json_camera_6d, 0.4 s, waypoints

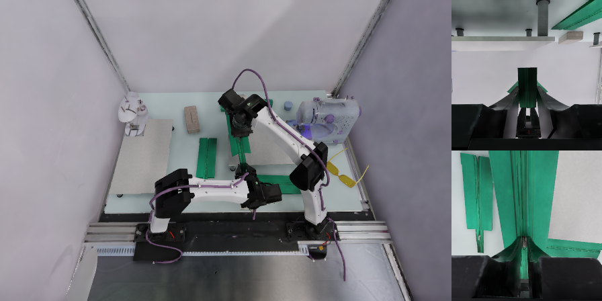R 54 -61 906, -3 7 100, 99 -12 4, 8. L 69 69 898, -9 -33 94, -99 13 -5, 25. Camera 958, -2 -51 -86
{"right": {"position": [0.054, -0.061, 0.906], "rotation": [-0.119, -0.991, 0.064, 0.992, -0.117, 0.040], "gripper": 0.008}, "left": {"position": [0.069, 0.069, 0.898], "rotation": [0.102, 0.934, 0.341, -0.991, 0.126, -0.050], "gripper": 0.025}}

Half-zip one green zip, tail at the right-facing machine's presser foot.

{"right": {"position": [0.050, -0.097, 0.914], "rotation": [-0.115, -0.993, -0.020, 0.993, -0.116, 0.039], "gripper": 0.002}, "left": {"position": [0.072, 0.076, 0.899], "rotation": [0.098, 0.947, 0.307, -0.992, 0.118, -0.047], "gripper": 0.013}}
